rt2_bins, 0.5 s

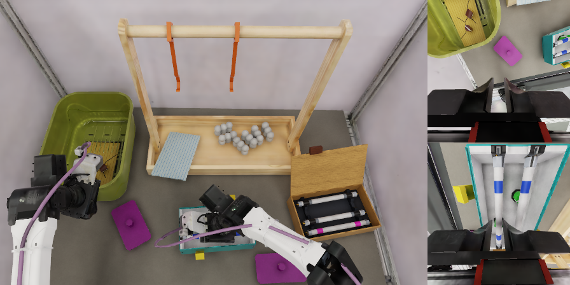R 232 -29 96, -3 33 -94, 100 7 -1, 26. L 264 330 251, 41 -10 -91, -25 -97 0, 26. Camera 4 -2 1050, 50 0 -86, 1 -100 1

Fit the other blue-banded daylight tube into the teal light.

0 139 130 130 123 180 124 177 128 128 128 128 128 128 179
